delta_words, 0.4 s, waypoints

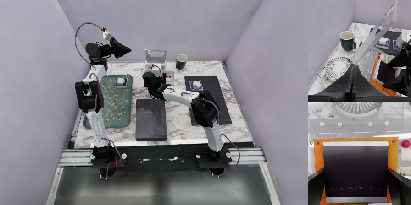R 10 721 577, 6 39 92, 100 -2 -5, 87. L -145 526 652, 95 -13 28, 28 -3 -96, 0. Camera 851, 0 87 49, 100 0 0

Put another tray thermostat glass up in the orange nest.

R left 1 down 7 near 2 tipnear 1 ccw 1 close 17 L right 0
